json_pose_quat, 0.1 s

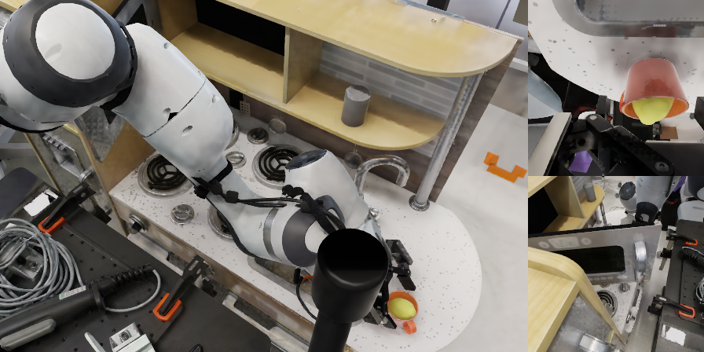R 565 -402 37, 2 -64 -77, 100 4 0, 82. Camera 153 -405 812, 51 38 -77, 60 -80 0
{"arm": {"position": [0.565, -0.402, 0.037], "rotation": [0.245, 0.652, 0.678, -0.237], "gripper": 0.082}}

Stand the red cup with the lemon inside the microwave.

{"arm": {"position": [0.568, -0.404, 0.023], "rotation": [0.246, 0.653, 0.676, -0.237]}}
